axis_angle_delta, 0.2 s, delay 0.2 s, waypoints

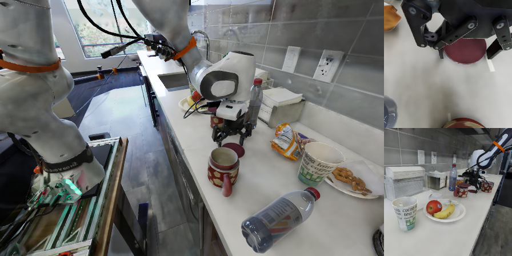R 557 -15 0, 0 0 -100, -100 4 0, 88. Camera 316 -445 412, 17 81 -56, 97 -22 -4

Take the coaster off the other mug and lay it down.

position: -0.8 1.2 5.0; rotation: 0.00 -0.01 1.00 10.9
